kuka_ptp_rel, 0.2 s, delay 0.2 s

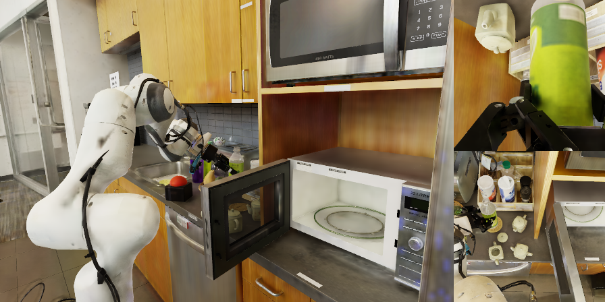R joints 39 33 -10 -88 -55 114 111, 704 212 181, 48 -65 -59, 81 59 1, 61. Camera -231 -559 504, 74 65 -19, 65 -76 -4

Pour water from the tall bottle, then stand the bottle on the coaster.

PTP_REL {A1 0.02, A2 0.94, A3 -0.14, A4 -0.01, A5 -0.21, A6 0.50, A7 0.70}
GRIP(21.7)
